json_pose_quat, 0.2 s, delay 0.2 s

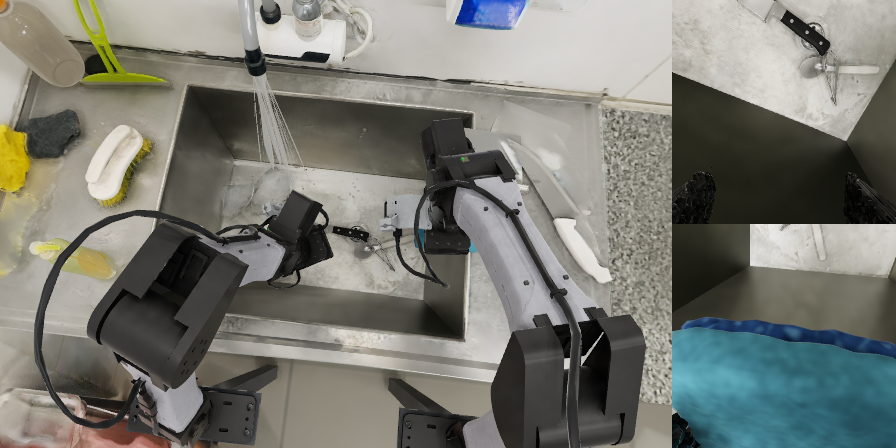R 339 -161 441, 2 -15 -99, 100 6 1, 64. L 303 70 296, 19 -21 -96, 42 -86 28, 64. Camera 142 0 1153, 25 3 -97, 11 -99 0
{"right": {"position": [0.339, -0.161, 0.441], "rotation": [0.057, 0.684, 0.726, -0.047], "gripper": 0.064}, "left": {"position": [0.303, 0.070, 0.296], "rotation": [0.128, 0.963, 0.228, 0.070], "gripper": 0.064}}

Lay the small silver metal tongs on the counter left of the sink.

{"right": {"position": [0.287, -0.277, 0.475], "rotation": [0.074, 0.715, 0.694, -0.040], "gripper": 0.045}, "left": {"position": [0.336, -0.011, 0.196], "rotation": [0.136, 0.938, 0.318, 0.023]}}
